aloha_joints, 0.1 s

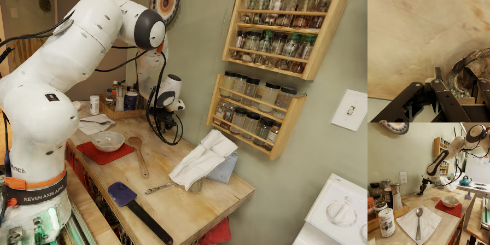R joints 7 34 15 -112 9 160 -13, 625 261 29, 15 26 -95, -38 91 18, 34. Camera -83 -518 522, 69 62 -37, 71 -68 19
[0.118, 0.596, 0.257, -1.955, 0.151, 2.797, -0.223, 0.39]

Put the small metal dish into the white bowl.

[0.143, 0.628, 0.239, -1.935, 0.135, 2.830, -0.200, 0.38]
